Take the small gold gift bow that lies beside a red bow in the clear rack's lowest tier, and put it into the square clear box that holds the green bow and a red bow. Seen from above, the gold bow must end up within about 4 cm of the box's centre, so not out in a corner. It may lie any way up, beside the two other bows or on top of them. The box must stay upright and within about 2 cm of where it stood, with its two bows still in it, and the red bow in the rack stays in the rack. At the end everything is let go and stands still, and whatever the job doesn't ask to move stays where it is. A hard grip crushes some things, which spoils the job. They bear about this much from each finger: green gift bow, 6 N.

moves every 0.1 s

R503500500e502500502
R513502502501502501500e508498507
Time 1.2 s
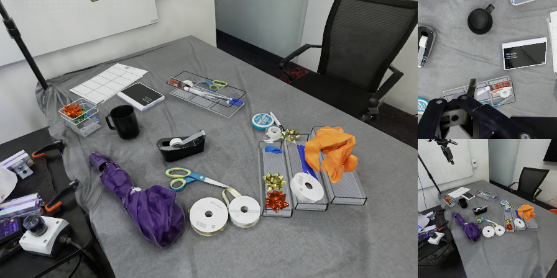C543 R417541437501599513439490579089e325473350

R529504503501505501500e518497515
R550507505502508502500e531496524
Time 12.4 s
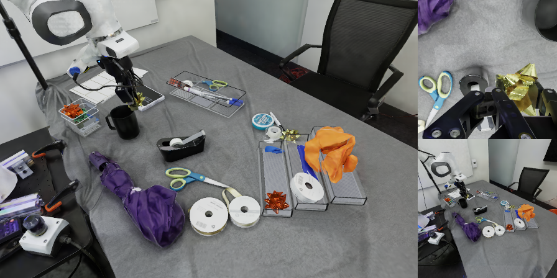C543 R434609411509600500493500600033e348473363

R471491514501503498490
R466492517501503498490
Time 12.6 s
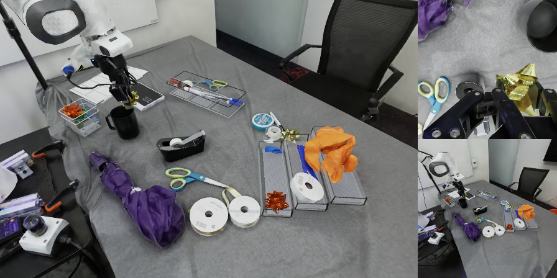C543 R429609414509600500492501600033e345473362

R474492513501504498490
R473492514501504499490
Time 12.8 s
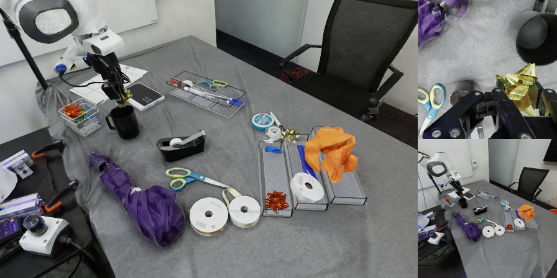C543 R423609416509600500492500600033e343473360

R471493515501504499490
R466493518501503499490
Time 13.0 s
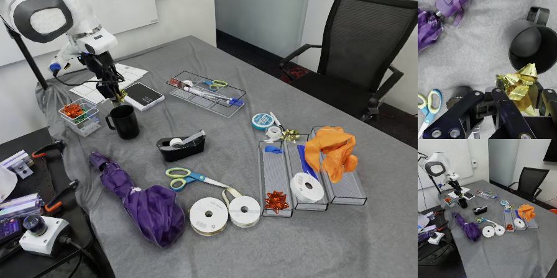C543 R418609419509600500491500600033e340473359

R474493514500503499490
R473494515501503498490
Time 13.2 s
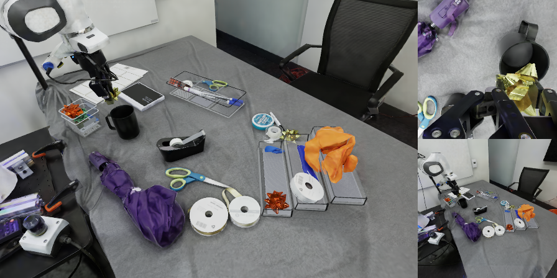C543 R413609421509600500490500600033e338472358

R472494515501503498490
R467495518501503499490
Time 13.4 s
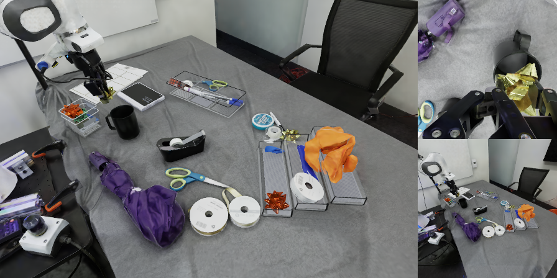C543 R408609423509600500490501599033e336472357

R475494515501503499490
R474495517501504499490
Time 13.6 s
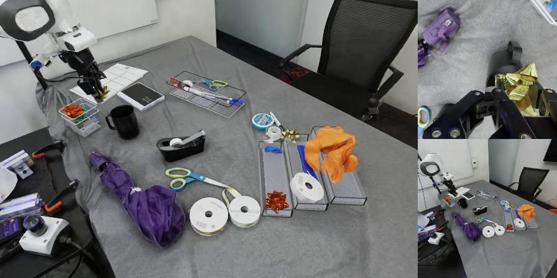C543 R403610426510600500489501599033e335472357

R471496518501504499490
R465497521501504499490
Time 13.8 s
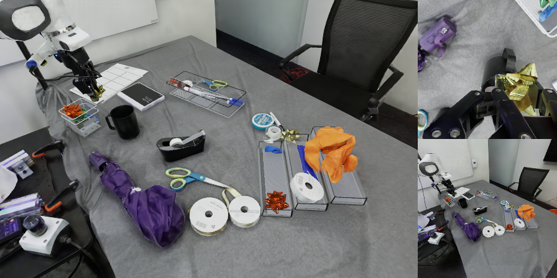C543 R398610428510599500488501599033e333472356

R473496518501504500490
R472497519502504500490
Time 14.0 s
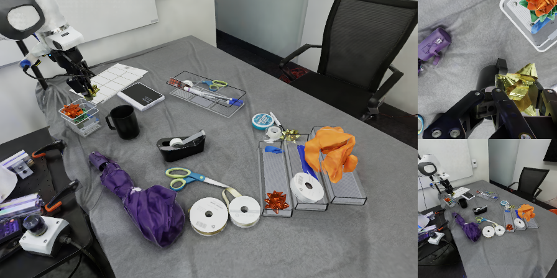C543 R392611430511599499487502599033e332472356

R470498520502504500490
R467500522502504500490
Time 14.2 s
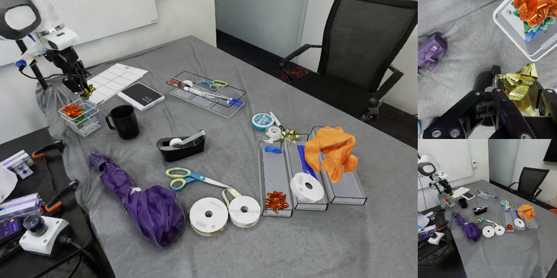C543 R388611432511599500487502599033e331472356

R472499520502504500490
R476501518502505501490
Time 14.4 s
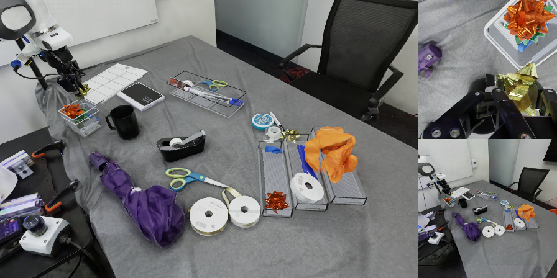C543 R383612435511599500486502599033e331472357

R481503516502505501490
R484504515502505501490
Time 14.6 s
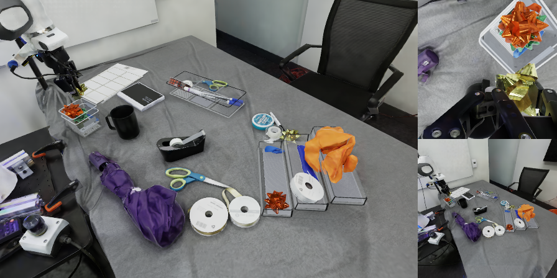C543 R380613436511599500486502599033e330472357

R486505515502505501490
R488505514502505501490
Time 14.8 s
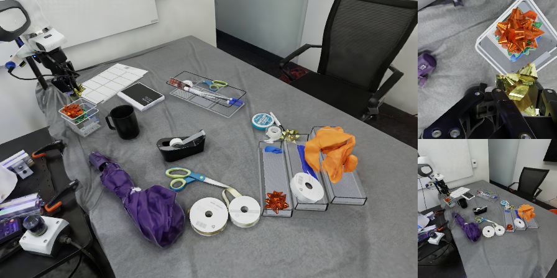C543 R377613437512599501486501599033e330473357

R490505514501505502490
R491504513501505502490
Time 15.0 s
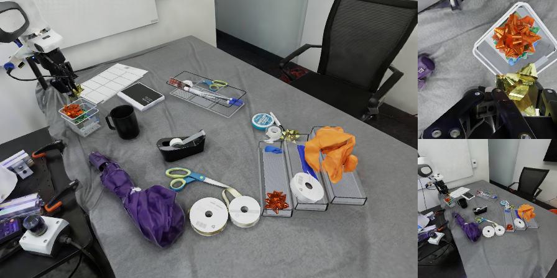C543 R376614437512599501486501599033e330472358

R492504514501505502490
R492504514501505502490
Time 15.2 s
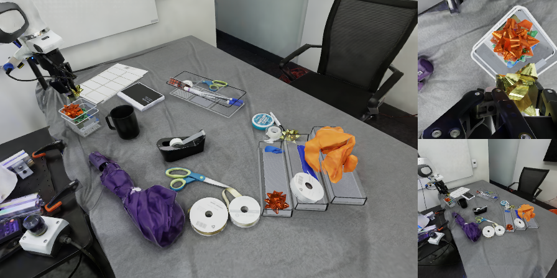C543 R375615438512599501486501599033e330472358

R492504514501505502490
R494503513501506502490
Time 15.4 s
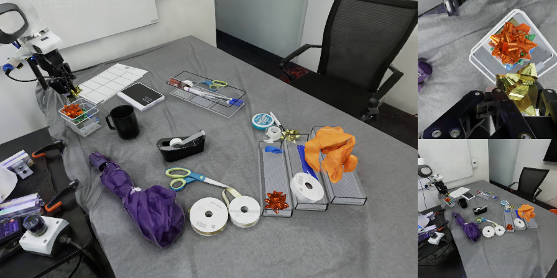C543 R374615438512599501486501599033e331472359

R497502512501506502490
R499500511501505502490
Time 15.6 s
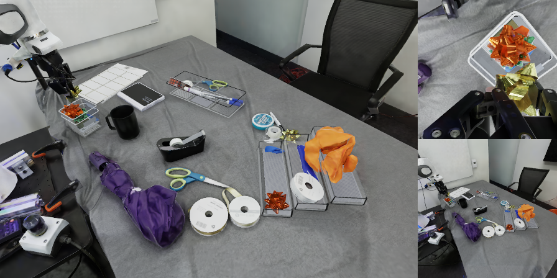C543 R373616438512599500486501599033e331472359

R500500511501505502490
R500499511501505502490
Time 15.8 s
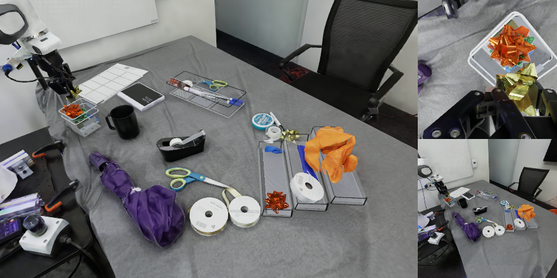C543 R373616438512599501486501599033e331472359

R500499511501505502490
R500499511501504501490
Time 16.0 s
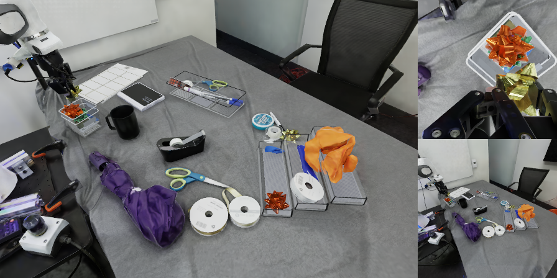C543 R373616439511599501489500599033e331472360

R500499509
R500500506
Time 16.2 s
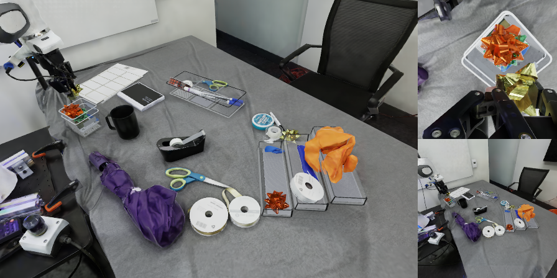C543 R373616441511599501490500599033e332472361

R500500502
hold
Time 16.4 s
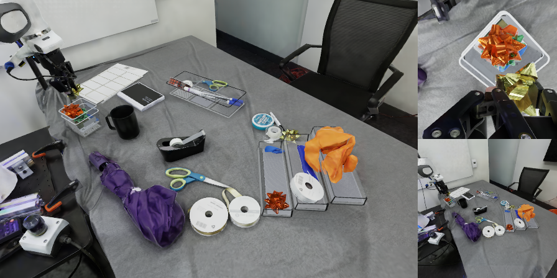C543 R373616442510599501490500600033e332472362

hold
hold
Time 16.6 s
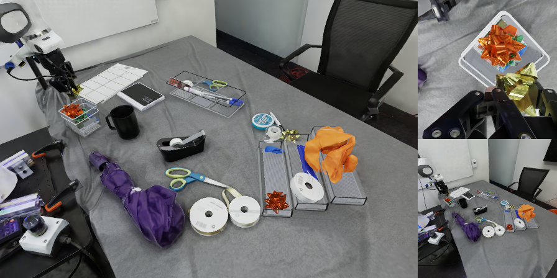C543 R373616442510599501491500600033e332472362

hold
hold
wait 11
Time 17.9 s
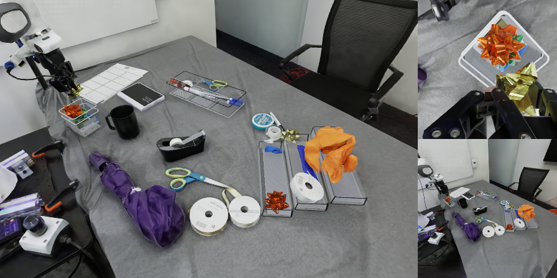C543 R373616442511599501491500600033e332472361

hold
hold
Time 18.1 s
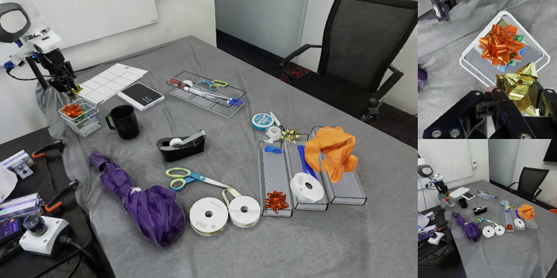C543 R373616441511599501491500600033e332472361

hold
R502509498
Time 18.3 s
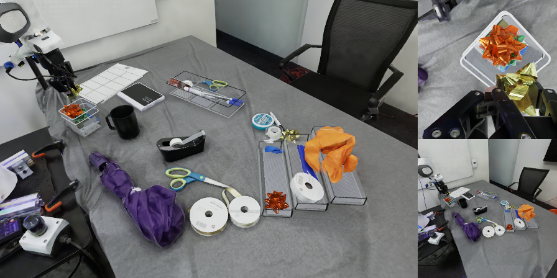C543 R373616441511599501491500600033e332472361

R503516497
R504520497
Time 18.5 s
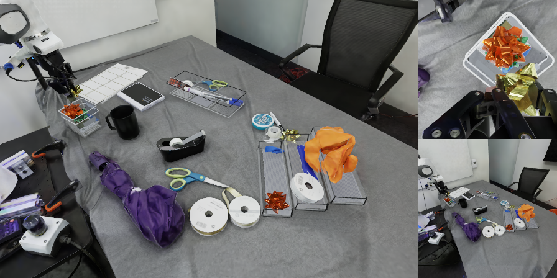C543 R373617440511599500490501600033e332472361

R504519500
R504519503
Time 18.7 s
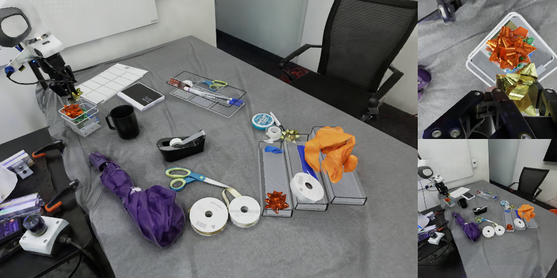C543 R373618439511599500490501599033e333472363

R503519505
R503519506
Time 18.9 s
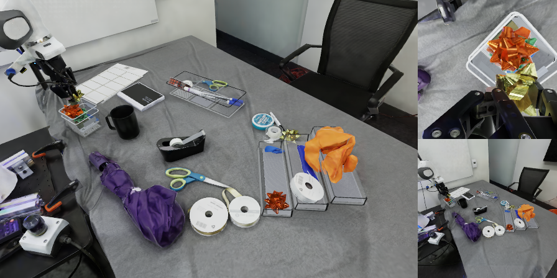C543 R373620438511599500490501599033e334473364

R502519506
R502518506
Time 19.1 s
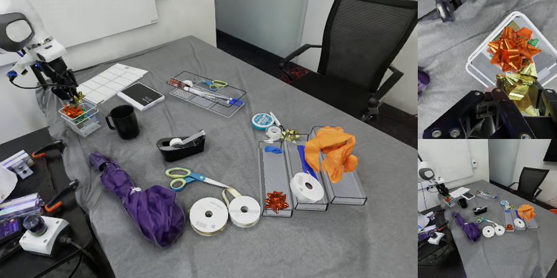C543 R373622438511599500490501599033e335473366

R501518507
R501517507
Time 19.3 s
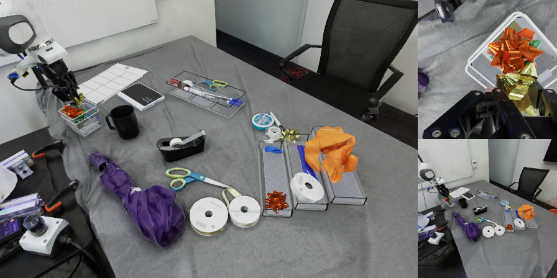C543 R374623438511599500490501599033e336473367

R501514507
R501511507
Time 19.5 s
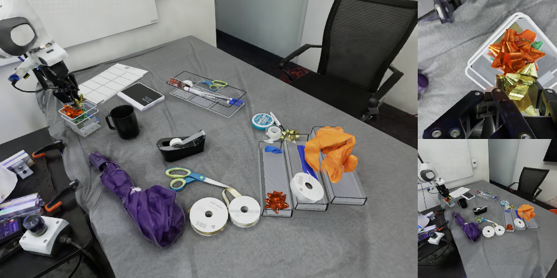C543 R373624438511599500490502599033e337473369

R501508508
R502507508
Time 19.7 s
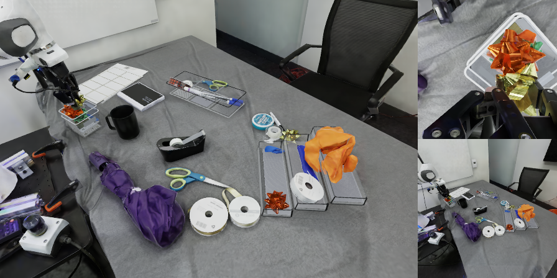C543 R373625438511599500490501600033e338473369

R501506507
R501505506
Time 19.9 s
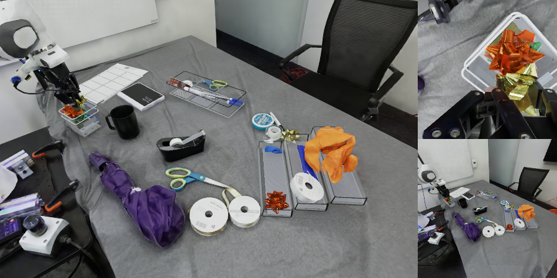C543 R374626439511599501490500600033e339473371

R501503504
R501501503
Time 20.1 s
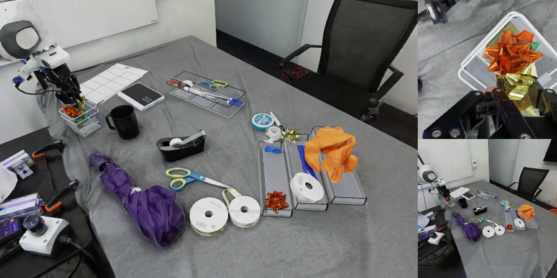C543 R374627440510599501490500600033e340474372

hold
hold
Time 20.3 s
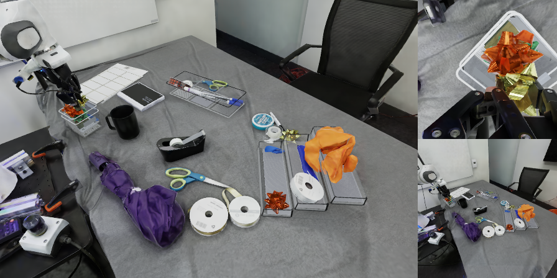C543 R374627440510599501490500600033e340474372

R500498499
R500498498
R500498498
R500498498
R500498498
R500498498
R500498498
R500498498
R500498498
R500499498
R499499498
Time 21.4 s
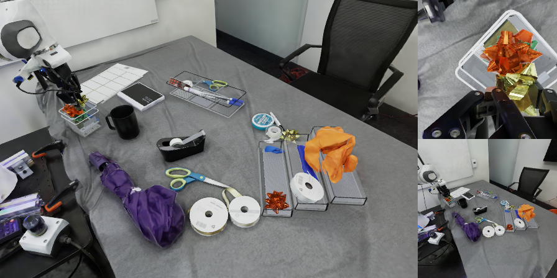C543 R374626441511599501490500600033e340474372

R499499498
R499500498
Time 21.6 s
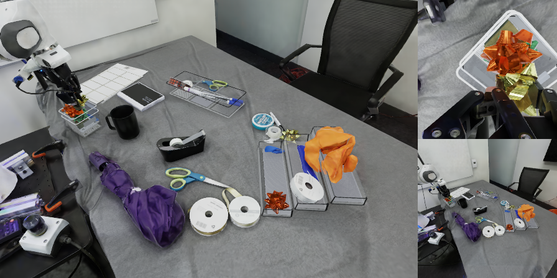C543 R374626440511599501490500600033e340474372

hold
R499500499500500500518
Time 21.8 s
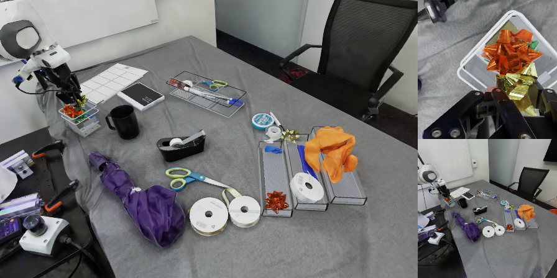C543 R374626440511599501490500600033e340474372

R499500500500500501518
R500499500500500501530
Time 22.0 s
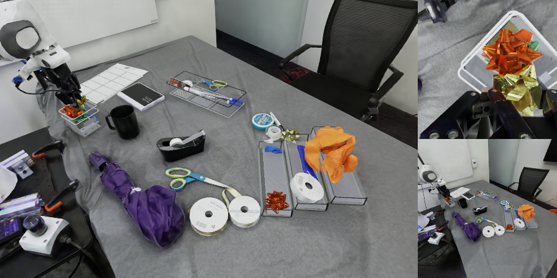C543 R374626440511599501491500600044e340473371

R500499500500500501523
R500498500500499500520
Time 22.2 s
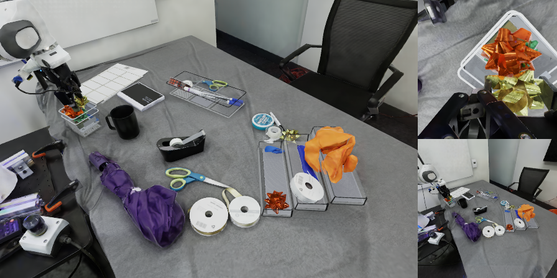C543 R374626440511599502491499600061e339473371

R499497500499499500510
R499484500499499500511
